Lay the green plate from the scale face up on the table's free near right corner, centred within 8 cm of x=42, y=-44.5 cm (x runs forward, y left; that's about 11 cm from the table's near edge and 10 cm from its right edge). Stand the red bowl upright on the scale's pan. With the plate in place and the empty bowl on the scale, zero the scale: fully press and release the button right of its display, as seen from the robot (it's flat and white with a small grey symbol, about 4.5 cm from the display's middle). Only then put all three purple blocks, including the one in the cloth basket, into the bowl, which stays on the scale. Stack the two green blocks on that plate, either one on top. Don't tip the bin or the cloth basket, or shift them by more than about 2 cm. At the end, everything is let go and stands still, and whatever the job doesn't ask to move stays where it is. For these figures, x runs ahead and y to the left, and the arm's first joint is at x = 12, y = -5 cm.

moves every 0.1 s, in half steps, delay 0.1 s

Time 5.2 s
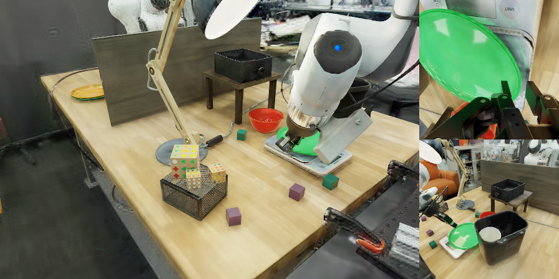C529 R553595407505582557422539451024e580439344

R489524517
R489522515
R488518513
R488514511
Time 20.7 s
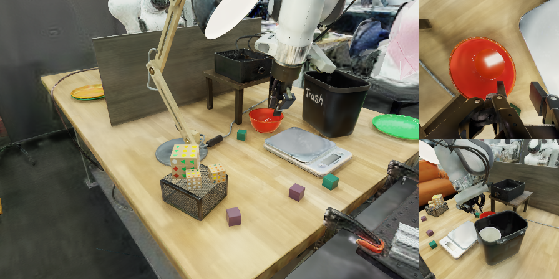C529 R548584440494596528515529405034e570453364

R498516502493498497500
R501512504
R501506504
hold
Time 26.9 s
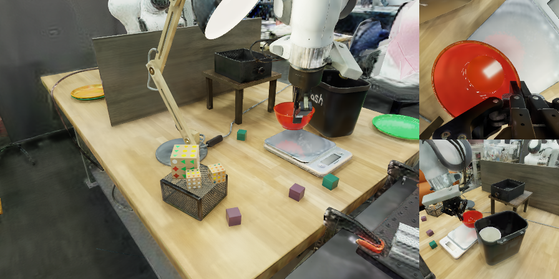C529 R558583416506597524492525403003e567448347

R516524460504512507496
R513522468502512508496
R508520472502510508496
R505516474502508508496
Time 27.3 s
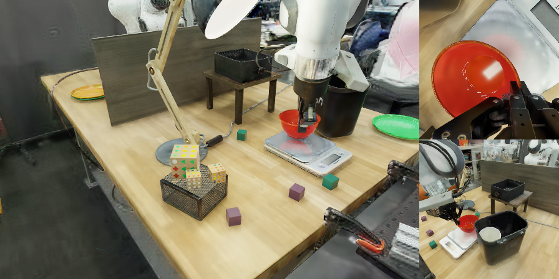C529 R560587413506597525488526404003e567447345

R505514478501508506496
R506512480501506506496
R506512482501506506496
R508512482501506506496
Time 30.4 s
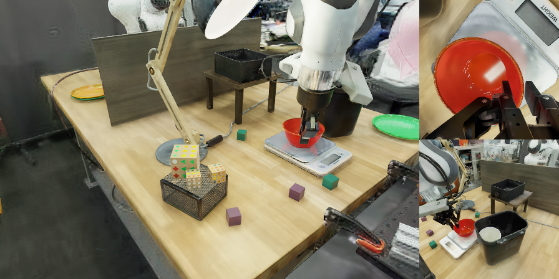C529 R561591409504597526483526405022e569446346

R499444484
R529420483487508507482
R559408487476514513482
R585436494472518514480
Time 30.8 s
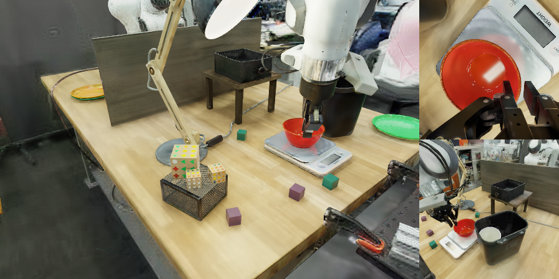C529 R564583407505598522483522404009e572443345

R601464502474522514491
R604492500478520513500
R590528492480516511500
R569556487479512509500
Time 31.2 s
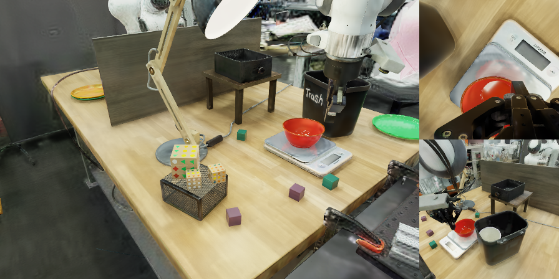C529 R580579410503599511472512405000e581440352

R548570485481510506500
R532562489484508503500
R521566491490506500500
R510564492492504500500e494532555
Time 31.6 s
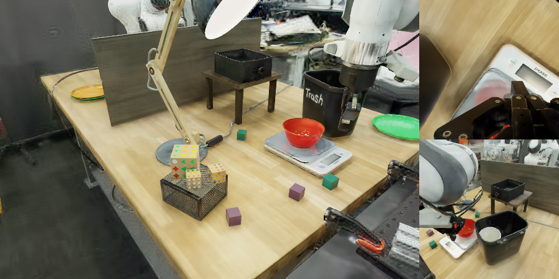C529 R586586409500600505468504405000e585442361

R505564495494504499500e495532552
R508558498
R507550505
R508542507
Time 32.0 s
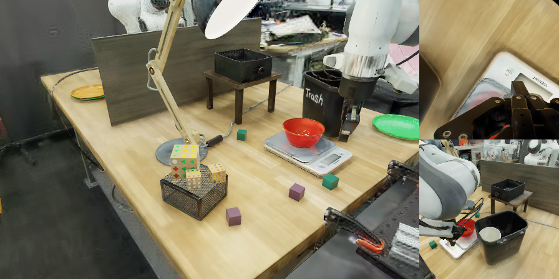C529 R586592408499600501467501406000e585445367

R508538507498502498500
R508536507
R508538507
R508538507e503522534
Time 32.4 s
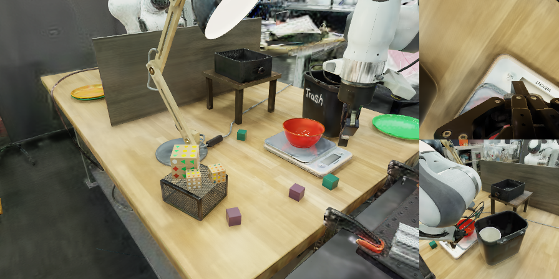C529 R586596408499600501467500406000e586446370

R508532507e505518530
R507526505
R511520504
R511516504
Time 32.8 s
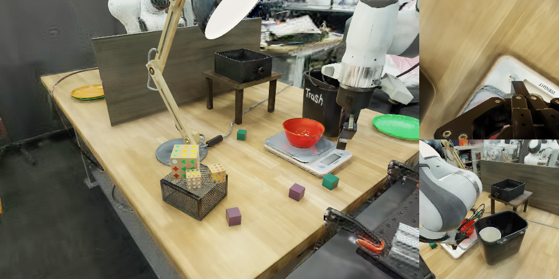C529 R586598408499600500467500406000e586447372

R511516502
R511516502
R508514500
R506510501
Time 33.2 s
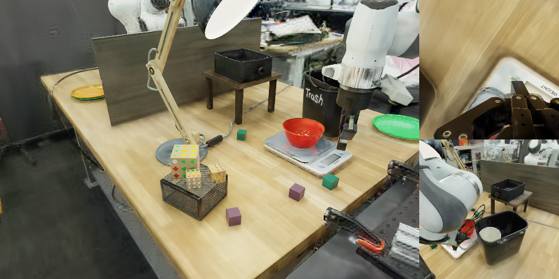C529 R587599408499600501466500406000e587448373

R502506502
hold
hold
hold
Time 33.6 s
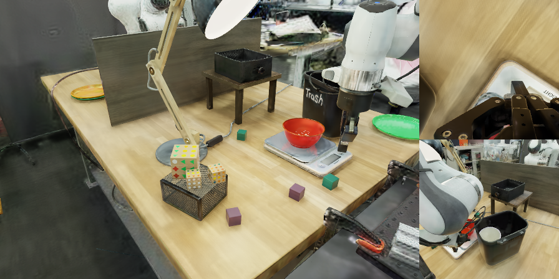C529 R588600408501600500466500406000e586449374

hold
R498504498
R498510498
R500512498
R500516500
R500518500
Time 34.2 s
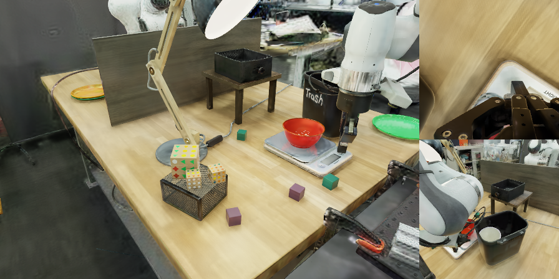C529 R587601408500600500466500406000e586449374

R500518500
R500520500
R500520500
R500522500
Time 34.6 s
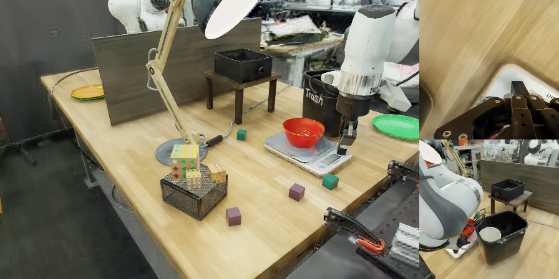C529 R588603408500600500466500406000e587450376

R500500500
hold
hold
hold
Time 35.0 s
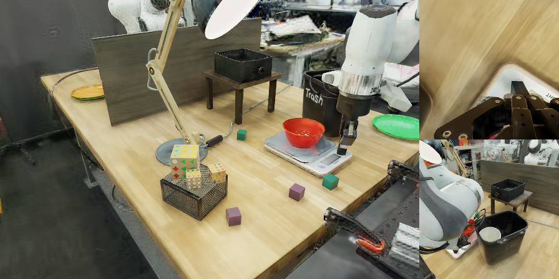C529 R588603408499600500466499406000e587450375

R500470500
R500438500
R477430478511508504514
R450432458521516510507
R443444445523516513505
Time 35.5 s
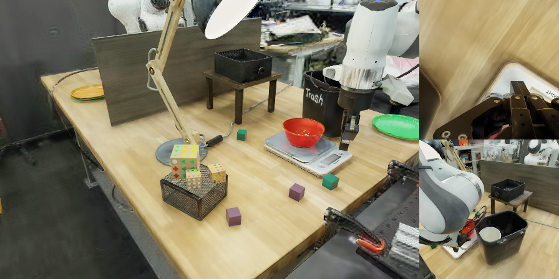C529 R587598409500600502465502406007e586448372

R441466429523518513507
R438484424523520513512
R433496419523522511510
R450496431518518508500
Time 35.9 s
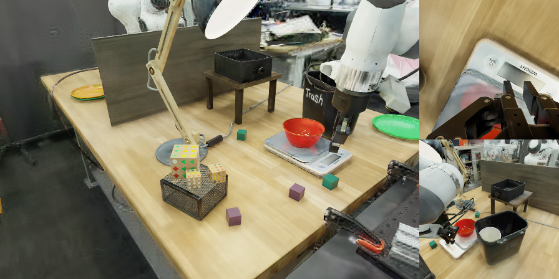C529 R578596402496599513458510410018e591440363

R455492434518522506513
R452490439520526506513
R440492433522528505512
R455490444517522504500
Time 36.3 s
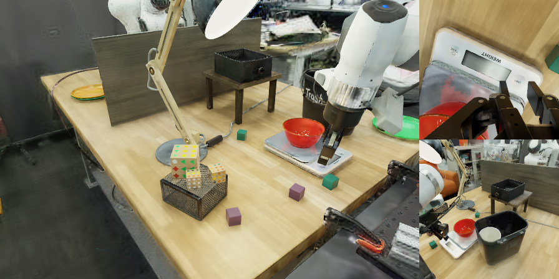C529 R569598394496598521450516415030e595437358

R459454464513528501508
R464418487510536500508
R474382522505540497509e638446382
R486352548501538496500e669446373
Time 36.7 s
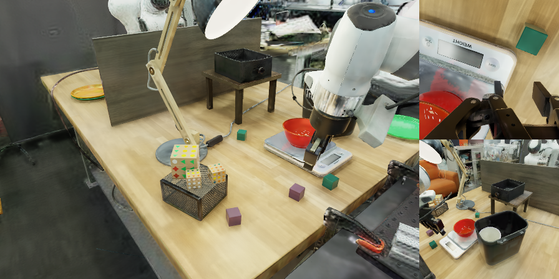C529 R560595391498596528439521424040e596434352

R497338568497536495500e676456379
R507364550493526497500e654466400
R508364554487524499500e642478420
R503370559484520500500e615488446
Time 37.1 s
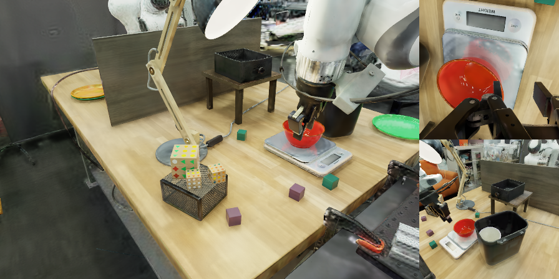C529 R557577404507595530427525437042e610429341

R493380571484516500500
R478392587486512501500
R471404599487512499500
R467424593489510498500
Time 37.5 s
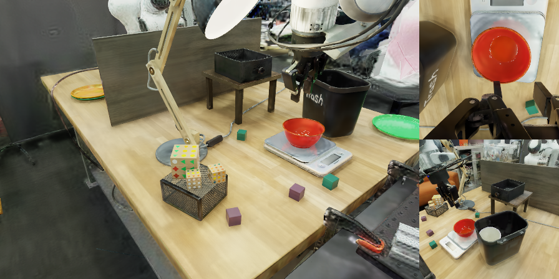C529 R557561416508597524421521442042e620428337

R466442585489508496500
R466456579491506496500
R471478555490504494500
R470480558492504493500
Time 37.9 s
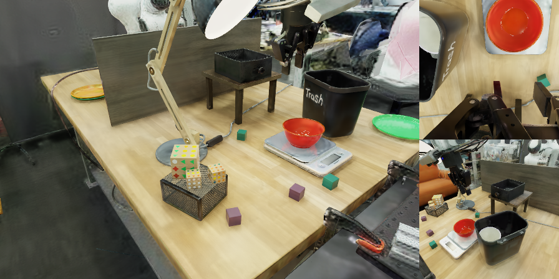C529 R553550429509597521418519446042e617428339

R469478562490504494500
R467472575491506496500
R471478562493504495500
R470480566493504495500
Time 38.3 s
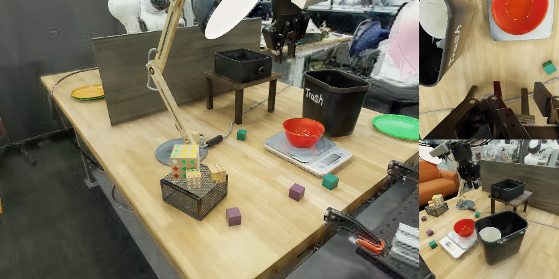C529 R550545440511598518416519449042e609430343

R468480569493504495500
R464476580493506495500
R470482566493504495500
R469488572493504495500
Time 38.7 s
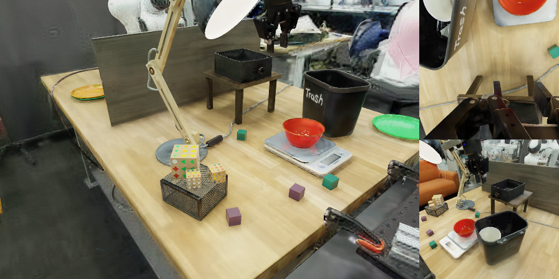C529 R547541449512598516415518451042e602431347

R468492579493506495500
R466490589493506495500
R474494575493504497500
R470504578493506497500
